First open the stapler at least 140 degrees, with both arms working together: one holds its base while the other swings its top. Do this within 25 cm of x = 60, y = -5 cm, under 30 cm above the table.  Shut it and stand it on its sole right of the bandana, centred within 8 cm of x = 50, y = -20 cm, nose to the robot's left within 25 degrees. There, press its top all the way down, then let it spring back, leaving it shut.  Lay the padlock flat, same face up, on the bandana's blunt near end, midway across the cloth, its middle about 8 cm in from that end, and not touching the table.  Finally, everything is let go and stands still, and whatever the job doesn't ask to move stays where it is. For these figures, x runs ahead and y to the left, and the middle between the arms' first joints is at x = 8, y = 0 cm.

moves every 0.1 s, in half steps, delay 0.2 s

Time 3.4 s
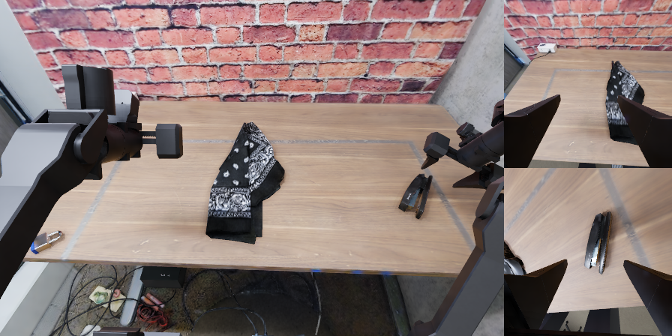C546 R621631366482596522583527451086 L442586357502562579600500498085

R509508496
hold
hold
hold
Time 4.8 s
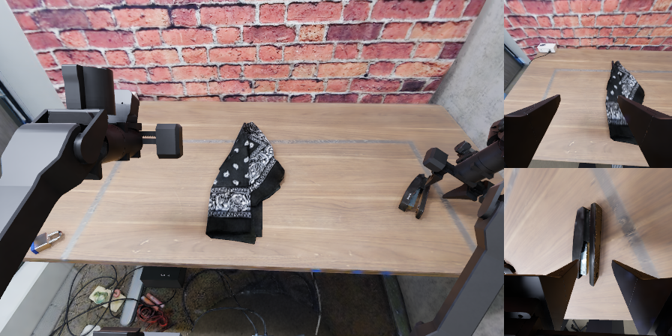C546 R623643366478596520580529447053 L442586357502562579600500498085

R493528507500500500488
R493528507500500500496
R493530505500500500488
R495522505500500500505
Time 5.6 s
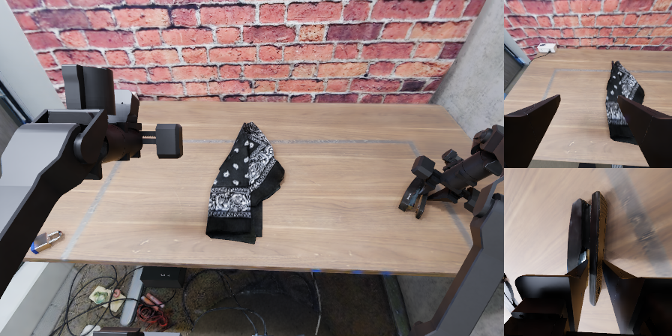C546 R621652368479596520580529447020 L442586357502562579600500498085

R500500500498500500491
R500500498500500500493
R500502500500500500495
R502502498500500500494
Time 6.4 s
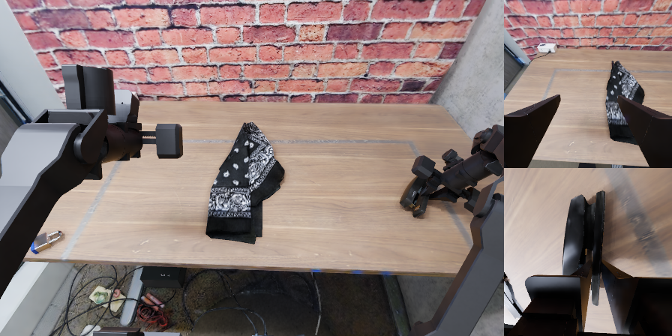C546 R621652368478596520580529447010 L442586357502562579600500498085

R515414471
R513398463
R507434474
R500476492
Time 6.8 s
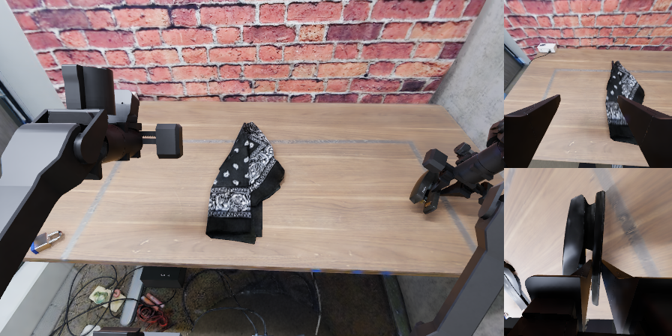C546 R623641364478596519579529447010 L442586357502562579600500498085

R496498503
hold
hold
R500496502
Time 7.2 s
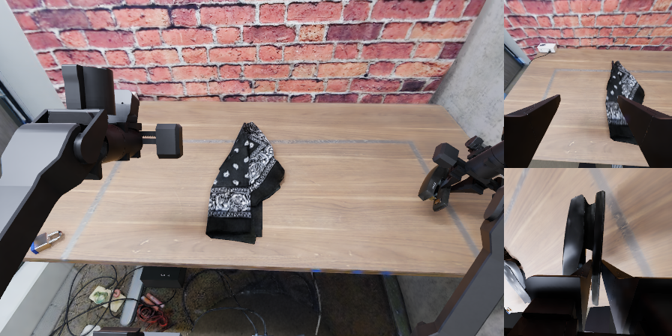C546 R624635362478596519580529447010 L442586357502562579600500498085

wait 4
R498500502
R495498507502500500500
R486498515506500497500
R480498524509498494500
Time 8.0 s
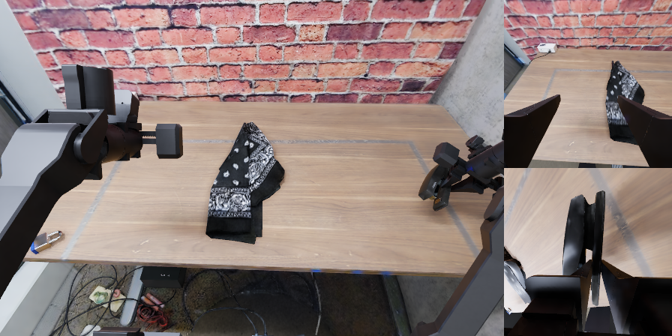C546 R624635362478596520580529447010 L442586357502562579600500498085

R473498531511498494500
R468496535513498493500
R460494538515498493500
R451492544519498492500
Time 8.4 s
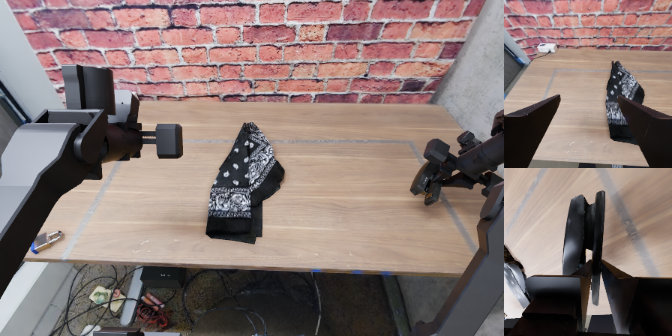C546 R620634367482595526581529450010 L442586357502562579600500498085

R441490546521496492500
R435488545523496494500
R427486542526496495500
R420484539530496496500
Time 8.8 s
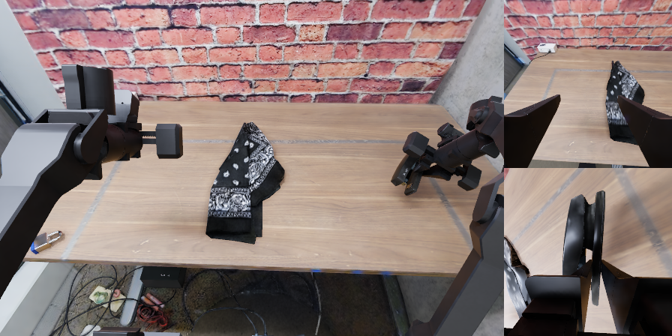C546 R609633375486592538584531455010 L442586357502562579600500498085

R413482535530494498500
R407478526531492500500
R402478518531492502500
R398476511533492504500
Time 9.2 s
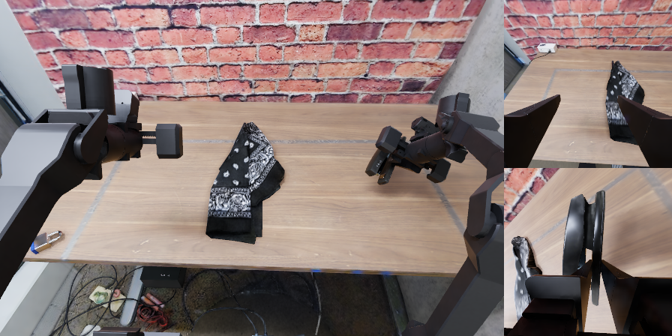C546 R593629383486583554586537465010 L442586357502562579600500498085

R396474501534492506500
R397472491532490510500
R397472481533488512500
R399474470531488513500
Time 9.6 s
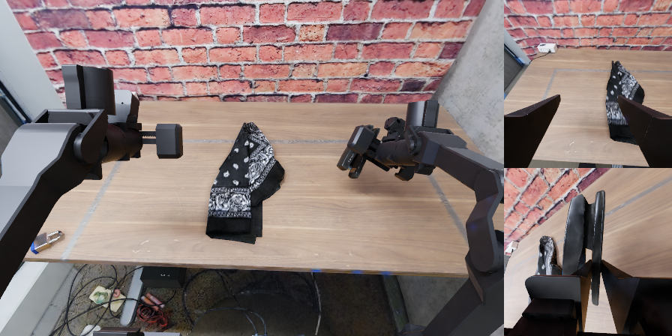C546 R572624384480568571586546480010 L442586357502562579600500498085

R403474461531488514500
R408472454529486515500
R415474447528486517500
R422476443526486518500
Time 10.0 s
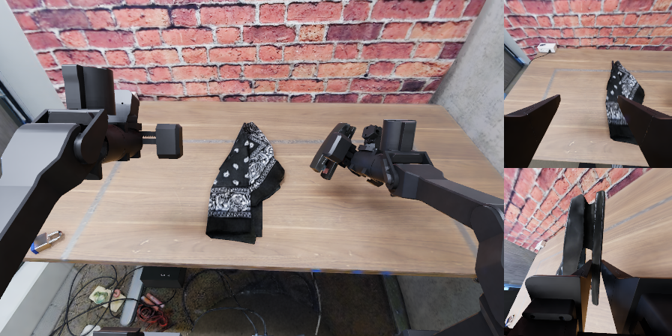C546 R552619378468549581582557498010 L442586357502562579600500498085

R432478440523486516500
R440480440519486517500
R448480441519486517500
R457484443517486515500
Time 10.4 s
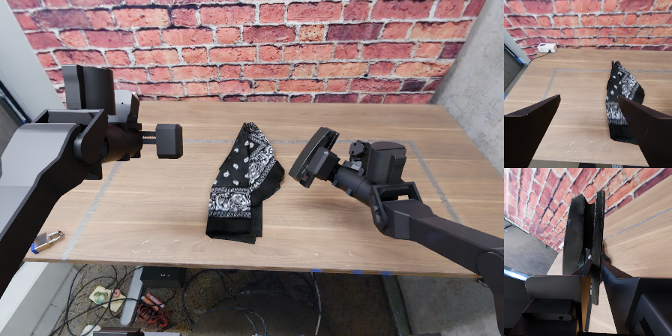C546 R536614367456530584574565516010 L442586357502562579600500498085

R463488446514488512500
R471490453510490510500
R477490464508492511500
R485492474507494507500
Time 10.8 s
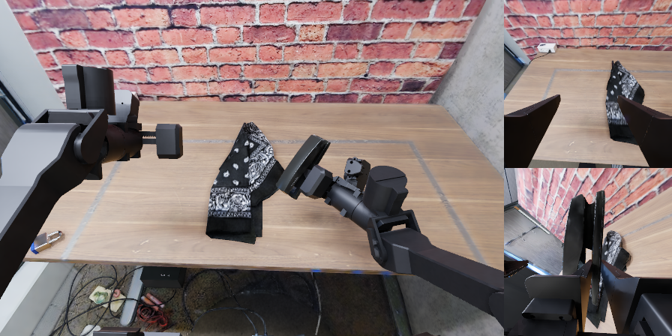C546 R528611356446516582566569530010 L442586357502562579600500498085

R493496485505498503500
R499498494
hold
hold
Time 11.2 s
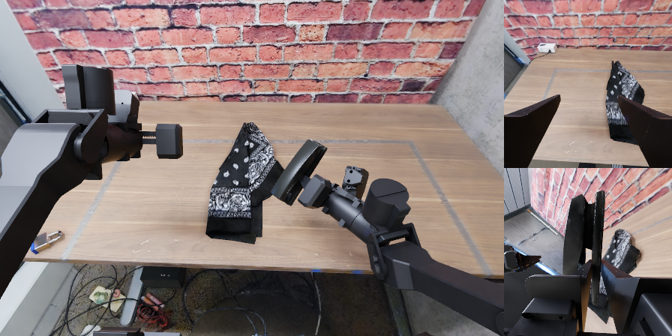C546 R525610351442511581562571534010 L442586357502562579600500498085

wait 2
L504502501
L517504505504506497500
L532508510507512495500
L550510515513518493500
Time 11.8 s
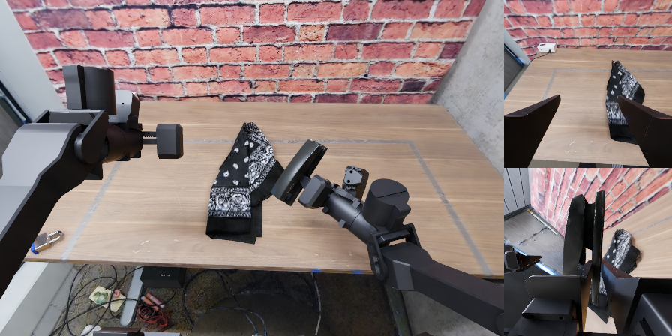C546 R525610351442511581562571534010 L443586357502561579600500497085

L564514514515522491500
L575516510518526488500
L586518504520532486500
L593520495520534486500
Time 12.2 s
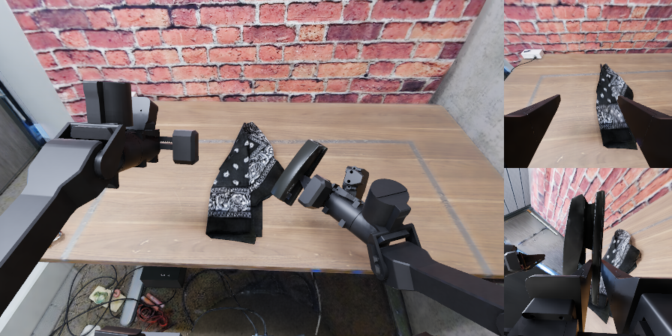C546 R525610351442511581562571534010 L453589359516554582599496484085

L597520484520536486500
L599520473522538486500
L595520464521538484500
L591520454519538484500
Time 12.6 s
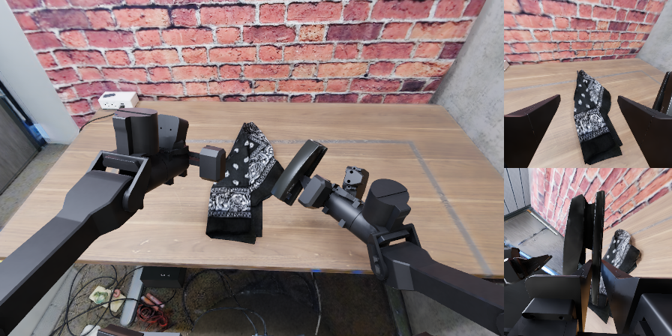C546 R525610351442511581562571534010 L471594358540540582591490460085

L581518446517536485500
L570518442516534487500
L560516442516532489500
L549512444514528489500
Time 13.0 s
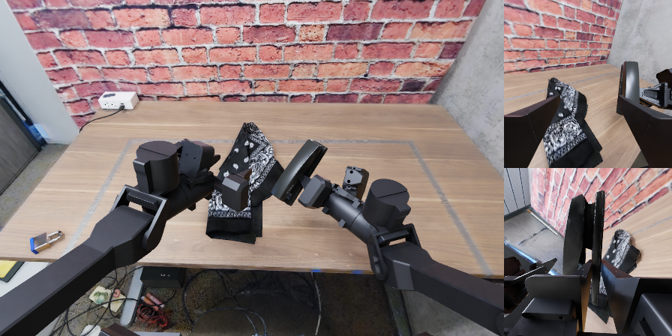C546 R525610351442511581562571534010 L489598348564525573577488437085

L535510451511524492500
L526506463507518493500
L514504477505510495500
L506500489
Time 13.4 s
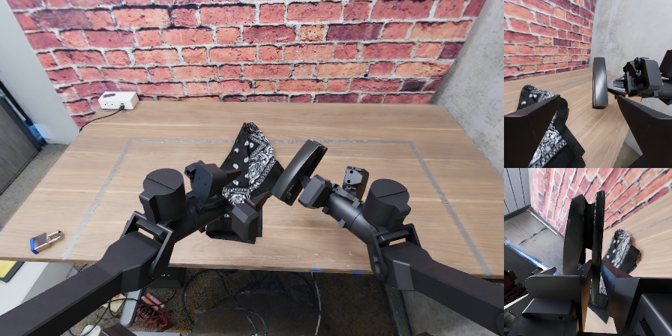C546 R525610351442511581562571534010 L498601338578514561563489423085

hold
hold
hold
hold
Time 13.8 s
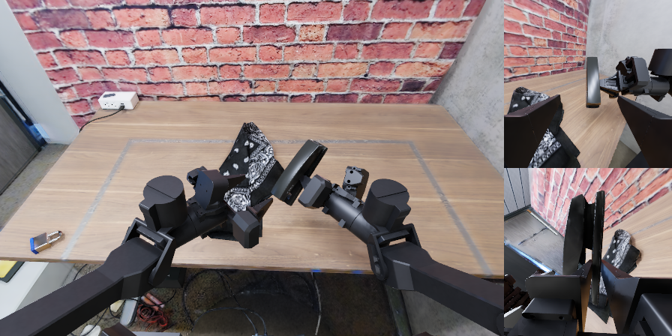C546 R525610351442511581562571534010 L499601336580512559560489421085

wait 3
L509506502500500500463
L521514502498500498463
L525518503498500498477
L525518503
L521516504500500498507
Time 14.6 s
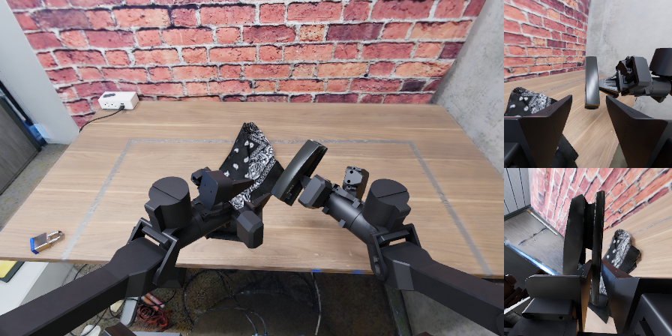C546 R525610351442511581562571534010 L502602336580511559560488421045

L519514503
L513512502
L513512504
L511510506
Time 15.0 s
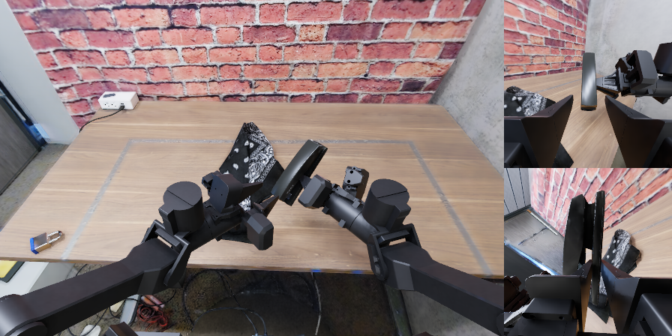C546 R525610351442511581562571534010 L506605337580510559560488421047

L511508506
L510510508
L510508508
L509508506
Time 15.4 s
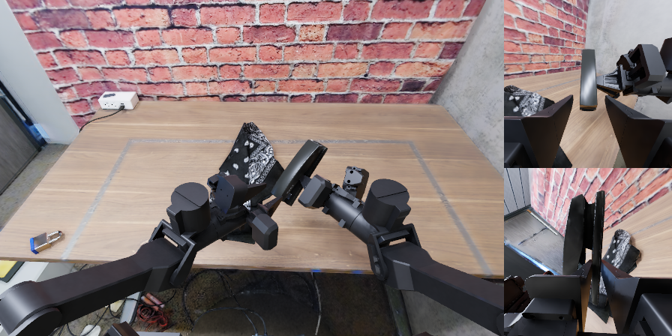C546 R525610351442511581562571534010 L508607338580511559560488421047

L509506504
L507508505
L507506505
L507506505
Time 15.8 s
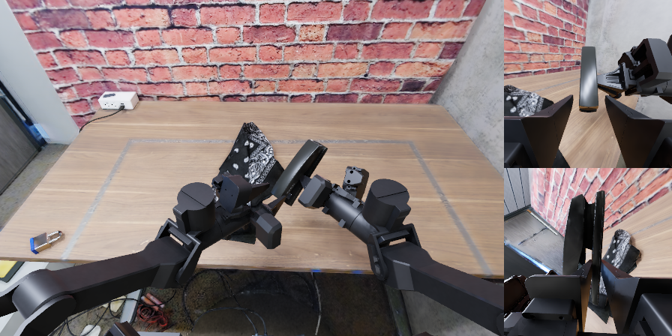C546 R525610351442511581562571534009 L509608339580511559560488421047

L507506505
L507506505
L505506505
L505508505
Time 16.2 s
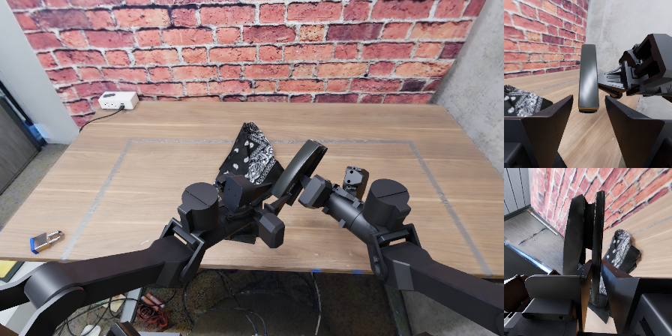C546 R525610351442511581562571534009 L511609340580511559560488421047

L507506505
L507506505
L507504503
L503504504498500500460
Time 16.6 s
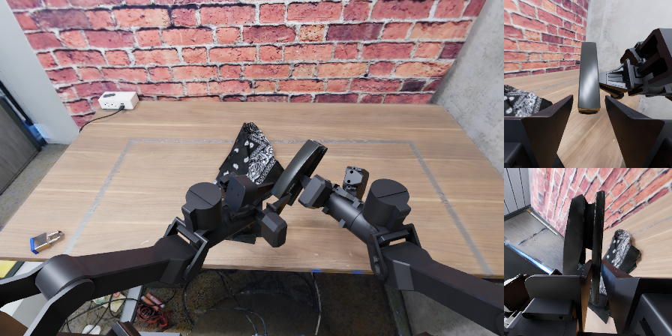C546 R525610351442511581562571534009 L512610341580511559560488421047

L502502502498500500460
L500502500500500500467
L500500500500500500472
L502502498500500500472
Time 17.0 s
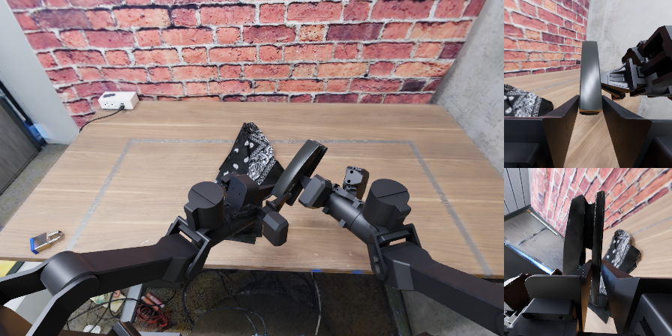C546 R525610351443511581562571534009 L512611341580511559560487421029

L500500500500500500472
hold
hold
hold
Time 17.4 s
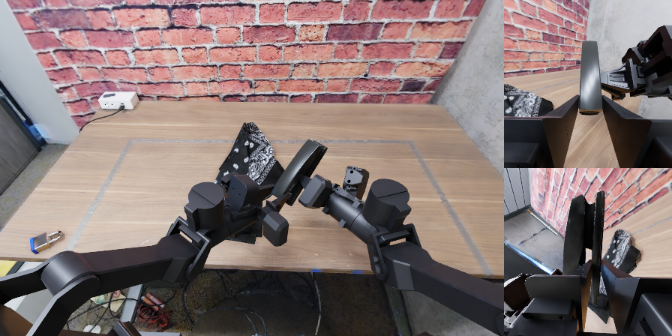C546 R525610351442511581562571534009 L512611341580511559560487421029

hold
R503504504506500499500 L498496498496504509490
R507508507509502496500 L492492500493506518490
R510512510513504492500 L490478500490508524490
R513512514516506489500 L486476501489508529490
R510510508513504493500 L492482500492506522490
R510510508513504492500 L492482500492506520490
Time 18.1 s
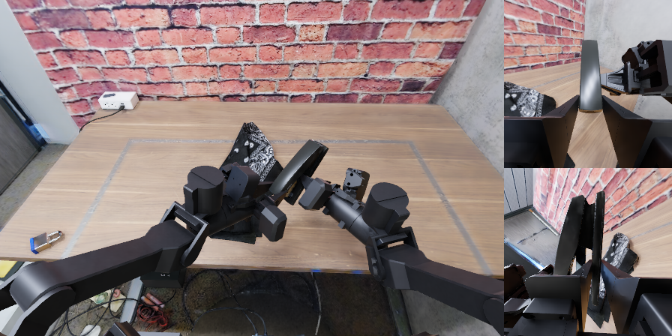C546 R527611353444507583564566538009 L511608342580525555559490420029

R512512512516504487500 L492480500490506524490
R512510510514504489500 L492480500492506522490
R512508510514504487500 L494478501492506522490
R514512510515504483500 L494476501490506524490
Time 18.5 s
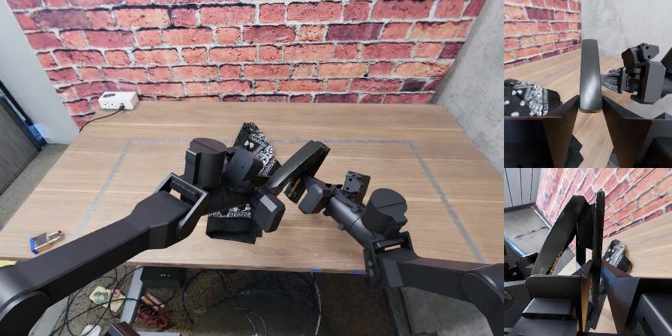C546 R529613355446502584570557543009 L509604342577541549556494418029

R512510510515504483500 L494478499492504522490
R512510510517506481500 L492478500492504522490
R514510512518506478500 L492476500490506524490
R512510508515506483500 L494480499491506518490
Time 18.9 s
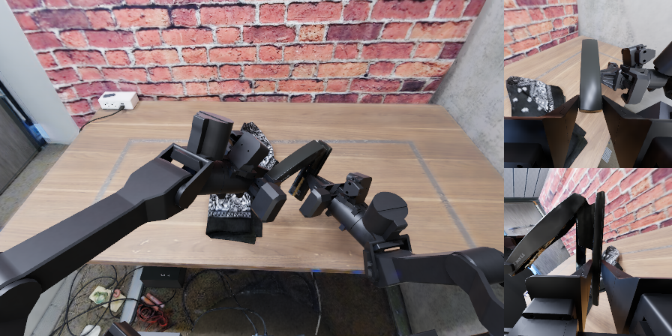C546 R531614357448498586576545547009 L508600342571555544554497416029

R511508506515506481500 L496484499493504518490
R514508508516506477500 L494482499491504518490
R509506506512504479500 L494484499494504513490
R509506506512504479500 L494486501494504513490
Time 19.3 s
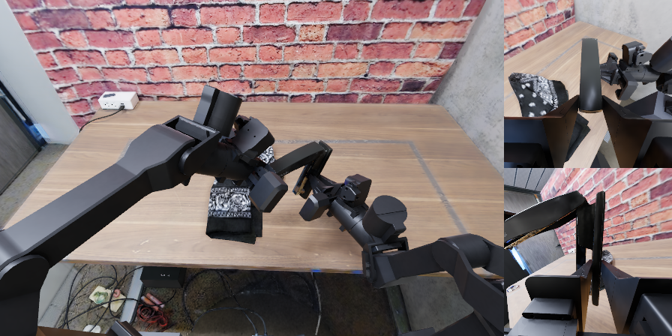C546 R534616358451495587583529548009 L507596343564567537551499414029

R512504508516506475500 L492486501493504516490
R507504505512504479500 L494488499496504511490
R507502505512504479500 L494490499496504511490
R509502506516506475500 L494490501494504513490
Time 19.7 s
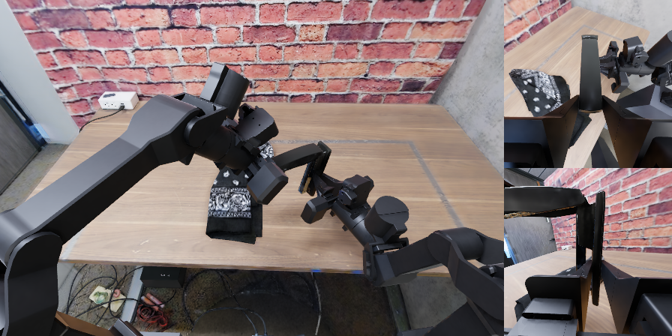C546 R536616360453493588587510548009 L506593343558575532549499413029

R509502504510504480500 L494492499498502509490
R507502503510504480500 L494496499497502507490
R509502504514506475500 L492498501496504509490
R507502503510504480500 L492494501497502507490
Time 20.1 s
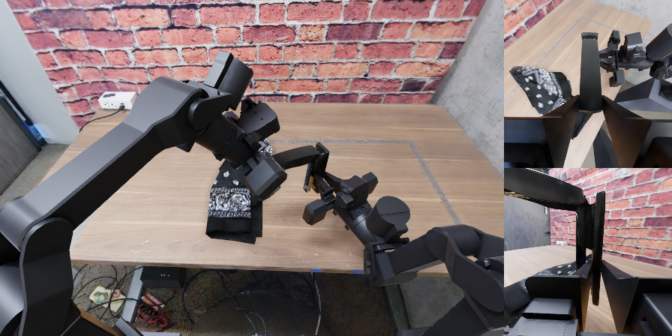C546 R537617360454493589589494545009 L505592343553580528547500412029

R507502503510504480500 L494498501497502507490
R507500503512504475500 L494500501497504507490
R506500501510504478500 L492498501499504506490
R507500503508504480500 L493502503499504504490
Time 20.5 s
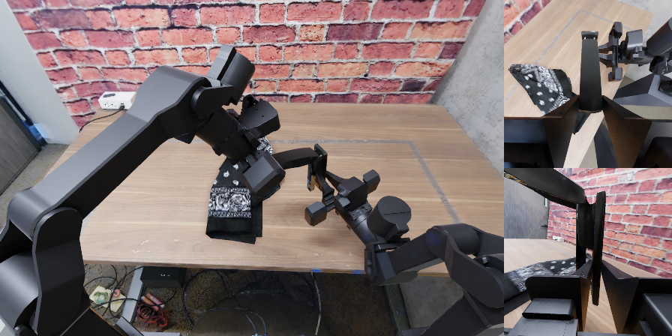C546 R539617361456492589588477542009 L503592343550583525545500411029

R507500503510506478500 L494502503499504504490
R506500501510506478500 L492502501499504504490
R504500501510504478500 L494502501499502504490
R504500501510504476500 L494504503499502504490
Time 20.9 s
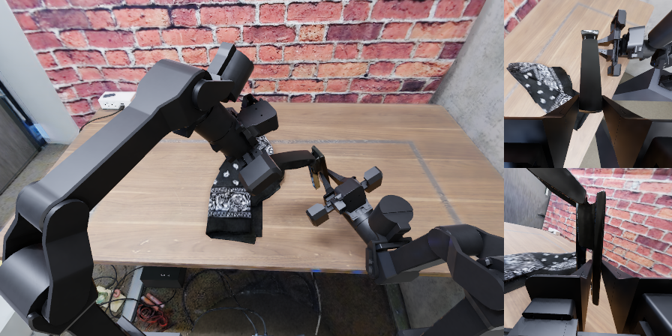C546 R540617362457492590584461537009 L502592343548585522542500409029

R506498501512504475500 L494504503499504504490
R504498501510504478500 L494504503
R504498501508504480500 L494506503500504502490
R504498501508504480500 L494506503
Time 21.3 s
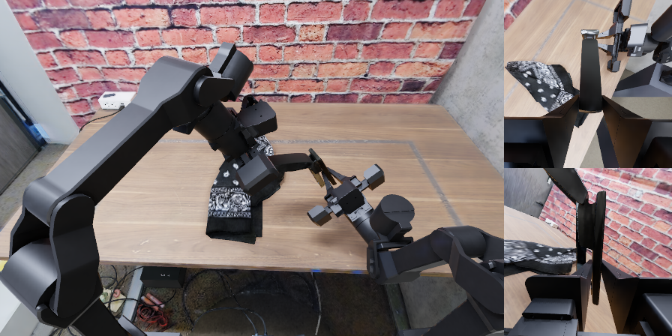C546 R542616362459492591578446531009 L501593344545587520540501408029

R502498500507504484500 L496504503500502502490
R500500500504502491500
hold
hold
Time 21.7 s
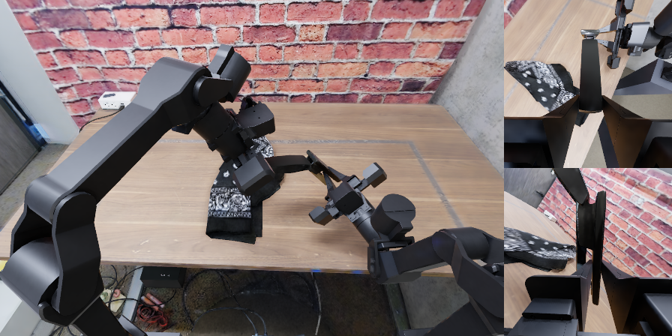C546 R542616362460492591572435526009 L500594344545587519538501408029

hold
hold
R498504498496498509500 L500496500
R496502499491496518500 L504492499500498498490
R493504497487494527500 L507490497501496496490
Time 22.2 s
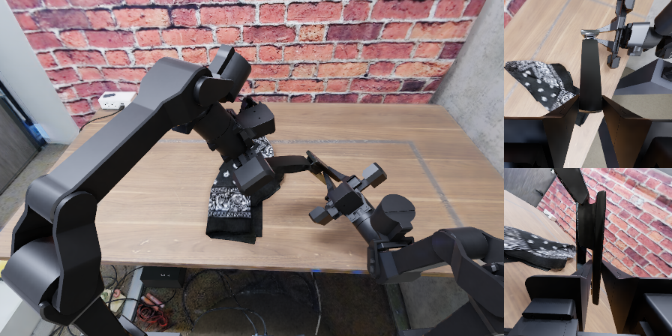C546 R542616362460492591572435526009 L500594344545587519538501408029

R491504498486492533500 L509492496501494496490
R489502498484492536500 L509492496501494496490
R489502498484492536500 L509496496501494494490
R489500496484492534500 L509498496502496491490
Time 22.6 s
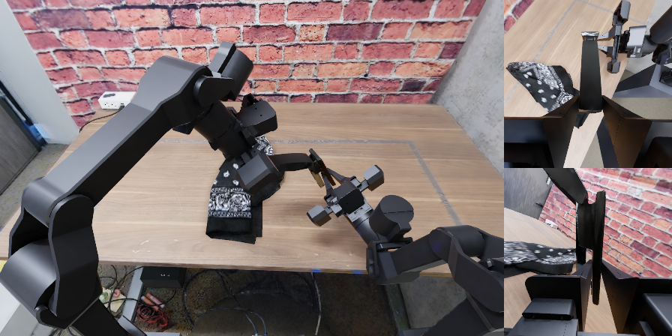C546 R541617362458492591581452533009 L502592344546586522541501409029

R489500496484492534500 L512500498504496491490
R489500496482492534500 L510502498504494491490
R489500494482492536500 L511504496504494491490
R489496494482492534500 L512506498504496489490
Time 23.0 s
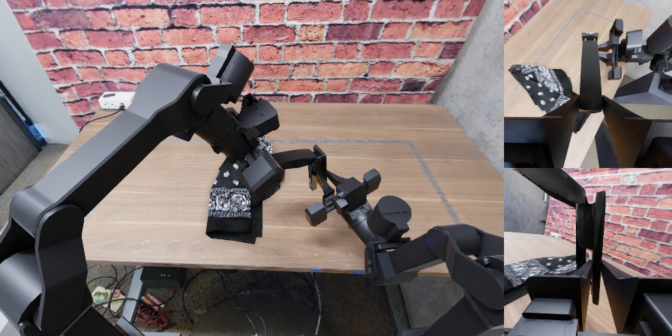C546 R539617361456493590588477541009 L503591343550582526544501410029

R487498494482492534500 L510508500506496487490
R487496494482492534500 L508514499507496484490
R486496492480492534500 L510516498507496482490
R484494491480494532500 L510518498508494480490
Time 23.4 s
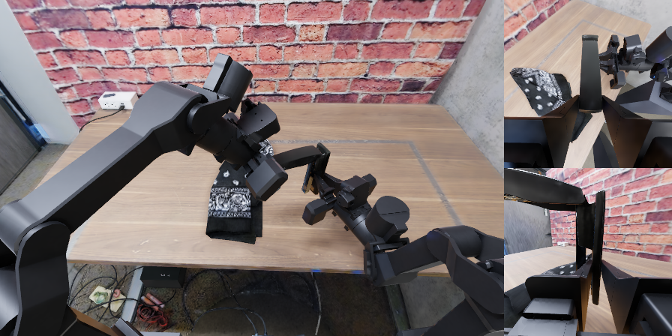C546 R537617360454494588588504547009 L505593343556577531548500412029

R484494491477494531500 L510522498508494478490
R484490489477492531500 L508526499510494476490
R486488488477492531500 L510528500511496473490
R491492494487496519500 L506518499507498484490
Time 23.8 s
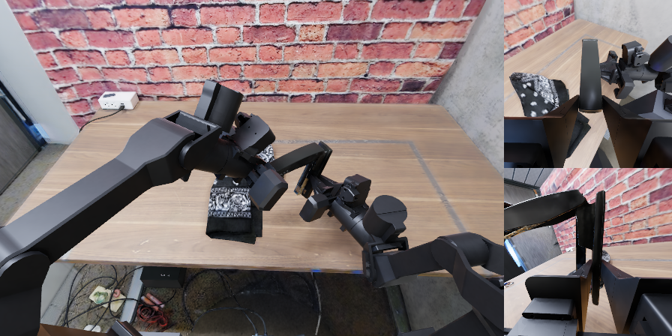C546 R534616358451496587583530548009 L507596343565565538552499414029

R491492494488496514500 L504518499507496484490
R490490492486496515500 L506516499510494480490
R488490490483496517500 L508524499508496478490
R488490492486496515500 L508520499508496480490
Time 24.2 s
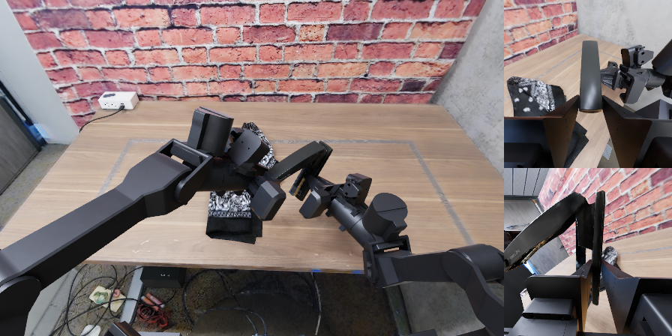C546 R531615356449499586576546546009 L508600342572553544554497416029

R490492492488496510500 L506520499507496482490
R492492491490496510500 L506518497507496482490
R493492493489498508500 L504516497505496485490
R495494497493498505500 L502512498504498491490
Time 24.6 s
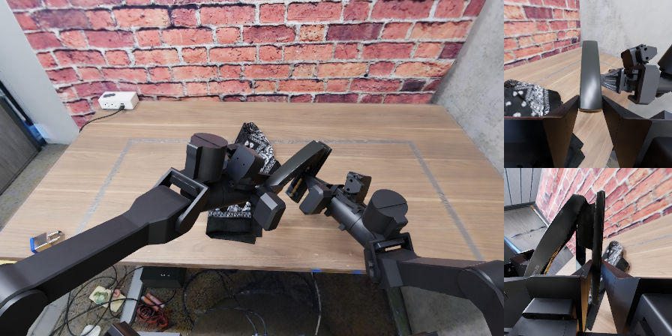C546 R529613355447503585570557542009 L509604342577540549556494417029

R493494497495498505500 L504510499504498491490
R495494495495498505500 L506508499504498489490
R495494495493498505500 L506512497504498489490
R495494495493498505500 L504510499504498491490
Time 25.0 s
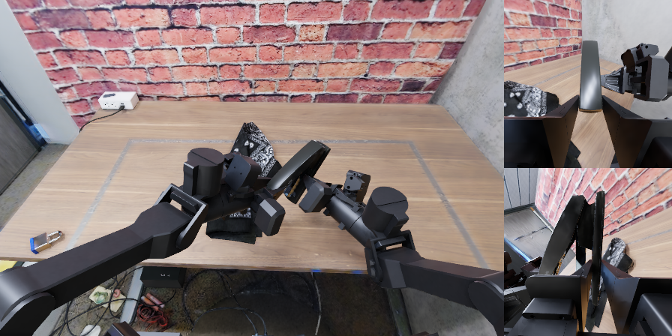C546 R528612354445505584567562540009 L510606342579531552557492418029

R495494495495498505500 L504510499504498491490
R495494497494498503500 L504510499502498491490
R498496498 L504508499503498493490
R497496496494500503500 L504508497503496493490
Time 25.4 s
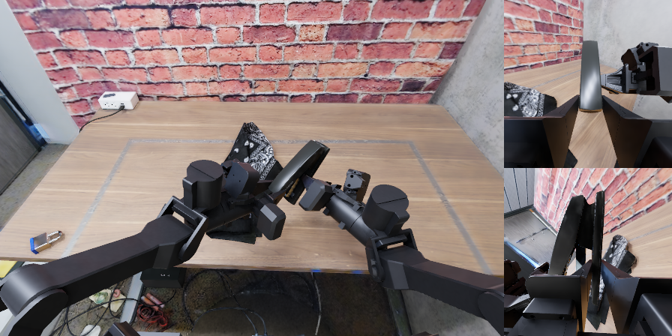C546 R527611353444507583565566538009 L511608342580524555558490419029

R495494495494500503500 L504508499502496491490
R495494495494498503500 L504510499504498491490
R495494495494498503500 L506510499504498491490
R495494497494498503500 L506510499504496491490
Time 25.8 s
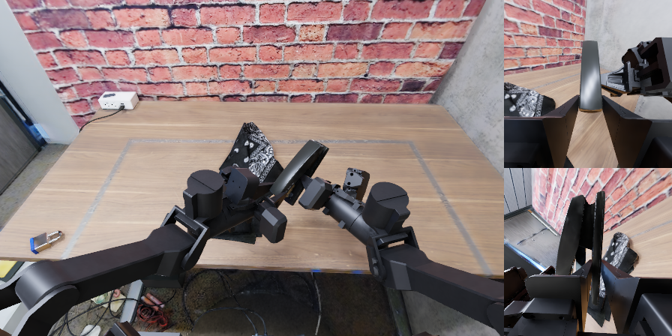C546 R526610352444509582563568536009 L511609342580518557559488420029

R495496497494498503500 L506508499504496491490
R495496495494498503500 L504508499504498491490
R497498496 L502506500
hold
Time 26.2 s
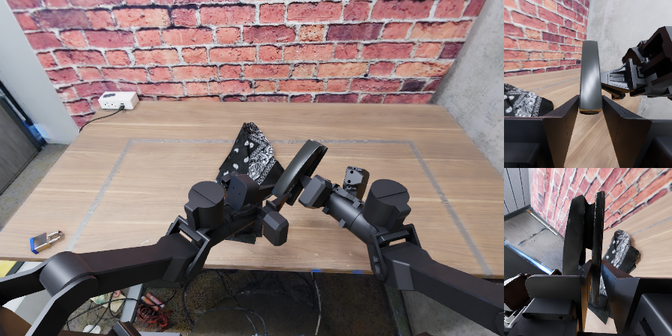C546 R525610351443511581562571534009 L512611341580511559560487421029

hold
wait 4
R502498500500500500514
R502498500500500500506
R502498498 L497500505
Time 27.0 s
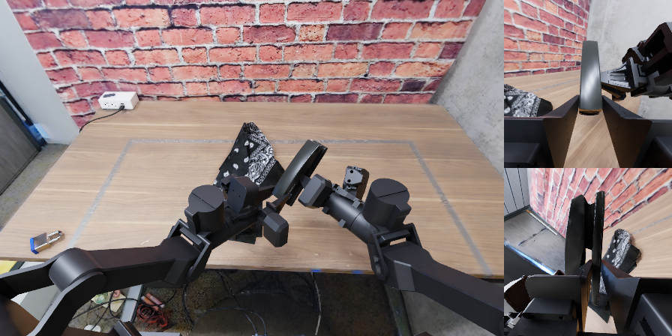C546 R525609351443511581561571533012 L513611341580509560560486421029

R503500493 L493500507
R507502493 L490500512
R507502493 L490500512
R505502495 L492500510
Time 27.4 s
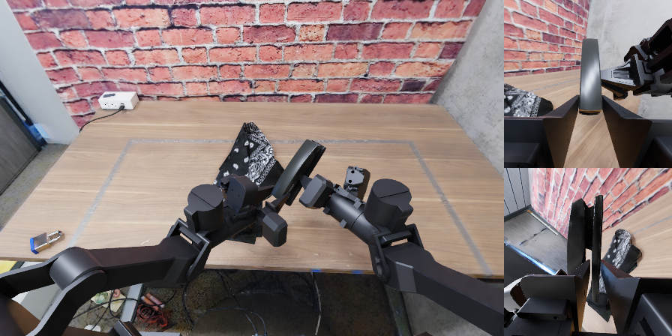C546 R525609350442511581561571534015 L512612342580509559560486421029

R503502495 L494498509
R505504495 L496498509
R505502495 L495498507
R505502495 L493500507
